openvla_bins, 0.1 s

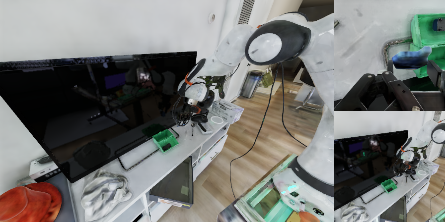R 112 97 867, -31 88 35, -76 -1 -65, 54. Camera 684, 2 -84 -54

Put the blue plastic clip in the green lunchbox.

120 131 127 136 127 125 42
